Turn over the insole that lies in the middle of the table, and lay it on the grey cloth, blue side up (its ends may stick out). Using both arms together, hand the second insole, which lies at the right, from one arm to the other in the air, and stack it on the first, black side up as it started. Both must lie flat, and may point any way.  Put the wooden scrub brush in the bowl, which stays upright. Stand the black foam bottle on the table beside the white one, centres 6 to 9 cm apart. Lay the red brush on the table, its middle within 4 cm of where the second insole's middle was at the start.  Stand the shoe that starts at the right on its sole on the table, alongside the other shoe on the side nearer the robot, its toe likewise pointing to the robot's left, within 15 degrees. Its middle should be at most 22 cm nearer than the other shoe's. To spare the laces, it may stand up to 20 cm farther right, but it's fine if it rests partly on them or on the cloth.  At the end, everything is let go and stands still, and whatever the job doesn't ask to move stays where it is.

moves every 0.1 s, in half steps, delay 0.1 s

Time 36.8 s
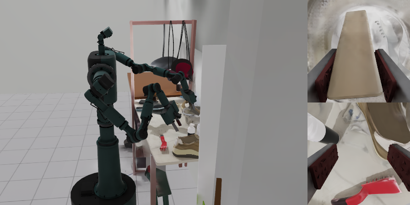C520 R540678621552585496471514405050e479667576 L575689728537592513534499406033e481614747

R534518474473460472495 L500540502
R525516479481470479500 L500528500
R518510484486480484500 L502522500
R509506491493490493500 L502514500
R501502496 L502506500
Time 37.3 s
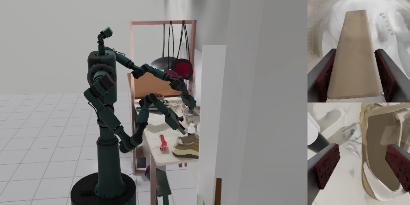C520 R546681616567574498496500400046e474666561 L574697728537592512534499406033e482616749

hold
hold
hold
hold
hold
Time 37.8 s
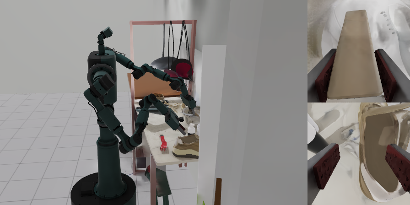C520 R546681616567574498496500400046e473666560 L574697728537592513534499406033e482617750

hold
R508510499 L500500500500500500523
R516520500 L500500500500500500523
R524532501 L500500500500500500517
R530542502498502500500
R530538500 L500488500e502516512
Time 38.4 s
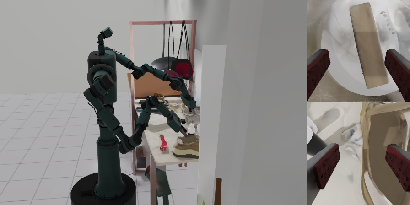C520 R551687617567574498497500400046e473666559 L574697728537592513534499406055e482618751

R528532500 L500474500e501534522
R522526499 L490462503
R518522498 L484450502
R510512499500500500460 L469448508
R502502500500500498460 L454450512
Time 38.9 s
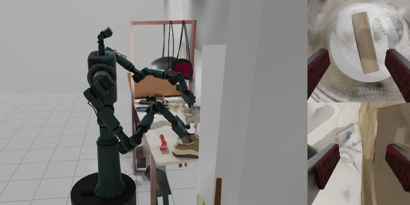C520 R557694616567574497496499400031e472667560 L571684728537592512534498406055e482627756

R500500500500500498470 L460472511
R498502500500500500488 L475486509
R500500500500500500492 L487492504
R500500500500500500492
R500500500500500500492
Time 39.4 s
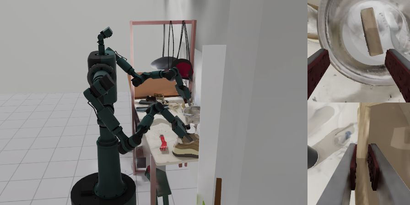C520 R557694617568573497496500400009e472667560 L565679730537592512534498406055e480637760

hold
R500482500 L485498504503502494500
R500466500 L471496508504502486500
R499440504500498500493 L439498516508504473500
R499416508 L414494523513508461500
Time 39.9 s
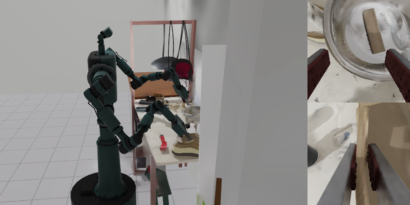C520 R555688616567575497496499400008e476665561 L559676732549586514532497405055e473648765

R495402522502492498493 L397502531516508458500
R491398535502488498493 L392498534514508455500e394614552
R490394547500484498493 L394502540513508461500e384602549
R487392555500480498493 L395506546511506465500
R480406572502474498493e550468565 L400510555510504469507
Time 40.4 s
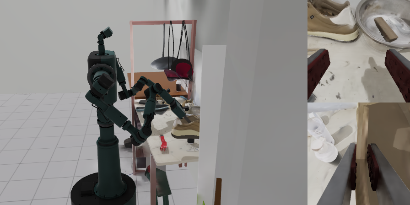C520 R553661626567574505509499400008e488658570 L531674742579558519525498403055e445675779

R474420589502468498493e539474572 L399518559509502475507e291574506
R467450607504462499493 L404520566507502479510e303546528
R464474614504458499493 L408526572504500484508
R462492616502458498493 L413526575504500486510
R462496616502458498493e496508560 L417526576504502488508e353476585
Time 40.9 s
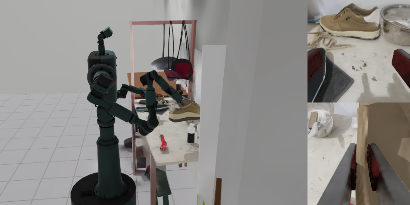C520 R544649654561573531544501410008e495653585 L507678760590539521523499403075e402685793

R462498616502458498493e491510563 L422526572503500490509e353460571
R462498618502458498493 L424526568505500493506
R462498618502458498493 L447516547505502495500
R462498616502458500493 L466510528503502496500e430468513
R460498616502458500493 L484506512e439482476
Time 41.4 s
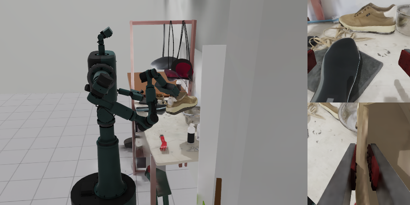C520 R534649687544572554577501436008e495652599 L491682775593530521522500402084e376677810

R460498616502458498493 L494504503
R462508614502458498493
R462518614502460498493 Le481500475
R466546600502464500493 Le476498469
R468568589502468500493e544436476
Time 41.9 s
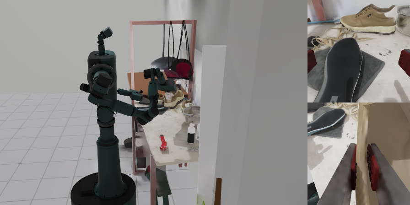C520 R522654718520570569596500472008e498645609 L490683775593531521522499403084e367675805

R477588567502474500493
R492602547500482498493
R491600539500486498493 Le476498467
R491592535500486500493 Le475496464
R497576520500492500493
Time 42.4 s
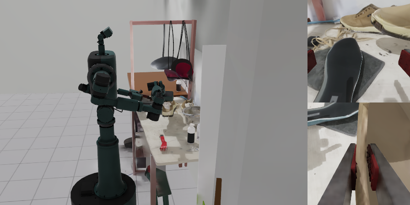C520 R518681732508570571599500489008e505631606 L490683775593531521522499403084e365675802

R499562510
R499552504
R502544500 Le483498474
R502530500 Le483498474
R502516500
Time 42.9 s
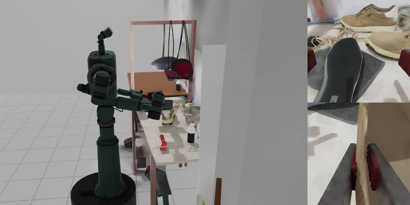C520 R518694733507569572600500490008e505630609 L490683775593531521522500403084e363674800

R500506502
hold
hold
hold
hold
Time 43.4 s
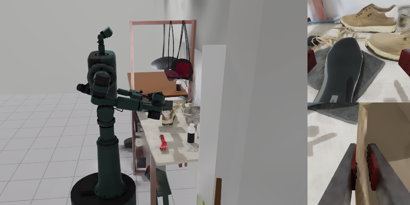C520 R518694733507569572600500490008e505630609 L490683776593531521522500403084e362674799

hold
hold
hold
R500500500500500500533
R500500500500500500533
R500500500500500500521
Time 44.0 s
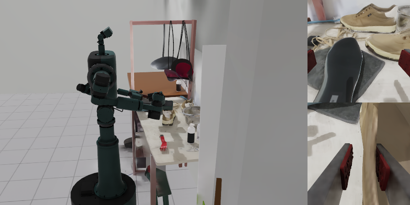C520 R518695733507569572600499490037e505630609 L490683776593531521522500402084e362674798

hold
hold
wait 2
R499488490
R499478478
R499464464
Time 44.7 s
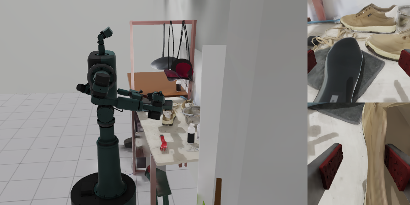C520 R517692731507569572600499491040e505630606 L490683776593531521522500403084e362674798

R496456453
R489456450500506500500
R485456449500510500500
R465456449500520500521
R447458444500530500521e464582469
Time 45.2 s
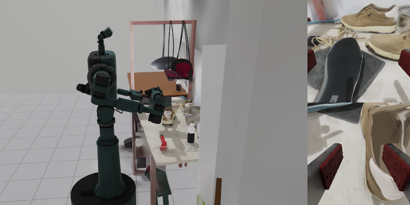C520 R513680717514569571598500480053e506634595 L490683776593531521522500403084e362674798

R437460447500534498526e448602493
R426466448500540500518
R444472464500528498512
R464484479500516500507e467544524
R485494490500508500500e474536513
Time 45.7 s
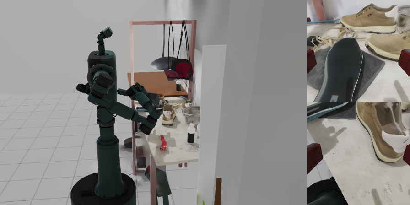C520 R499672706534569564589499454086e498648595 L490683776593531521522500403084e362674798

R496500499
hold
hold
hold
hold
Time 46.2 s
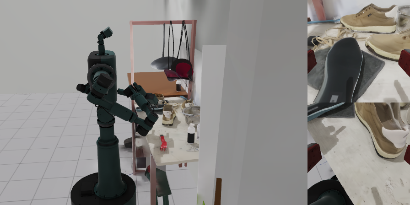C520 R497672706534569564589500454086e495652596 L490683776593531521522500403084e362674798

hold
hold
hold
hold
hold
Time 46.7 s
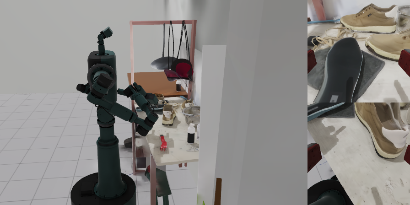C520 R497672706534569564589500454086e495652596 L490683776593531521522500403084e362674798

hold
hold
hold
hold
hold
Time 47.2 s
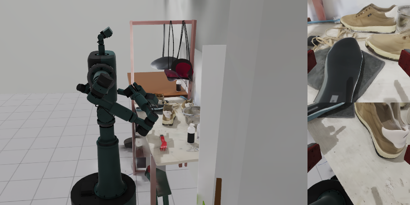C520 R497672706534569564589499454086e495652596 L490683776593531521522500403084e362674798

done
